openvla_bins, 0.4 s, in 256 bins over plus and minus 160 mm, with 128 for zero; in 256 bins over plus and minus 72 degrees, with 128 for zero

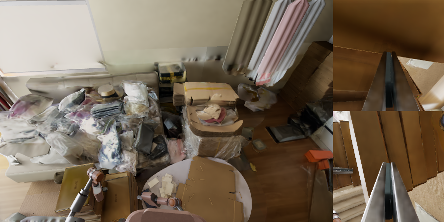R -206 648 1209, -85 15 50, 44 72 53, 0. L -469 629 1158, 1 86 51, 48 44 -76, 0. Camera 1428, 1 -70 -71

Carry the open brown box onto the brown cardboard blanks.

116 132 135 128 128 128 0 121 146 112 125 143 140 0
